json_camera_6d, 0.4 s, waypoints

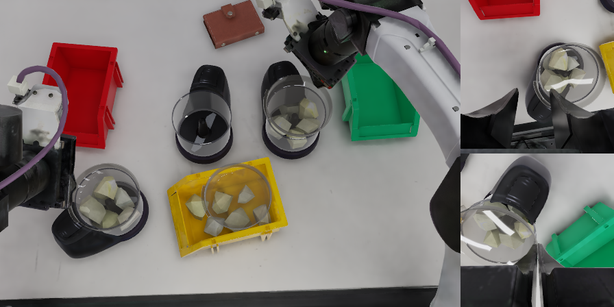R 142 -122 831, -26 10 96, 64 -72 25, 3. L -250 36 733, 10 -24 97, 99 16 -6, 40. Camera 868, 0 -36 -93
{"right": {"position": [0.142, -0.122, 0.831], "rotation": [-0.720, -0.683, -0.123, 0.643, -0.723, 0.252], "gripper": 0.003}, "left": {"position": [-0.250, 0.036, 0.733], "rotation": [0.139, -0.957, -0.254, 0.985, 0.160, -0.064], "gripper": 0.040}}

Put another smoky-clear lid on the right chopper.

{"right": {"position": [0.141, -0.119, 0.846], "rotation": [-0.725, -0.683, -0.090, 0.643, -0.718, 0.267], "gripper": 0.000}, "left": {"position": [-0.250, 0.036, 0.733], "rotation": [0.138, -0.957, -0.254, 0.985, 0.159, -0.065], "gripper": 0.040}}
